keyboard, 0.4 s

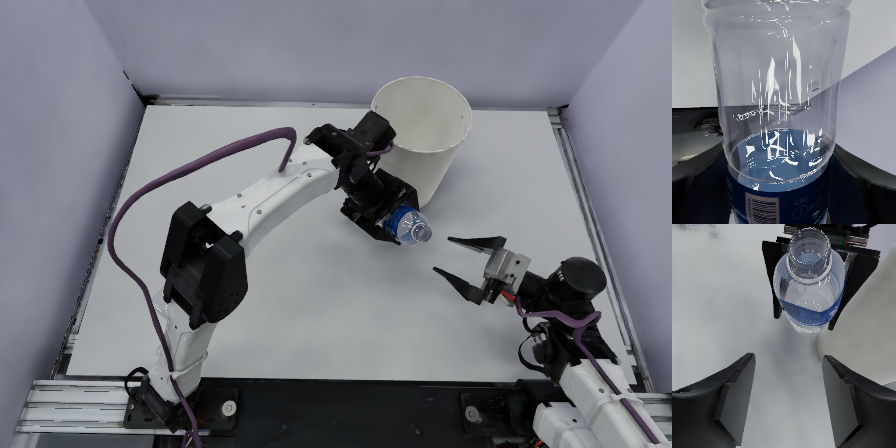R 197 618 263, -87 7 50, 43 -40 81, 55. L 133 647 336, 53 85 -7, 65 -35 67, 56. Camera 799, 1 88 47, 100 -1 0

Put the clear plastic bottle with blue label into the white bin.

R> a23 r14 w4 i3 q2 j2 L> x41
